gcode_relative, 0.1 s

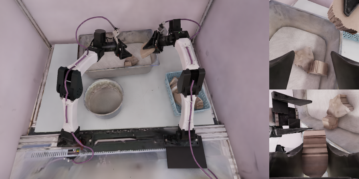R 492 -109 242, 28 82 -49, 7 -53 -85, 36. L 517 6 203, 32 -92 -24, -91 -36 18, 84. Camera -158 -29 966, 46 -1 -89, -1 -100 1

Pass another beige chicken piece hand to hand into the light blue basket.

T1 G91 G1 X-7.9 Y-9.6 Z-0.5 A-2.7 B-0.9 C0.0 S25.6
T2 G91 G1 X-1.3 Y-0.3 Z-7.3 A1.9 B1.8 C3.2 S84.0
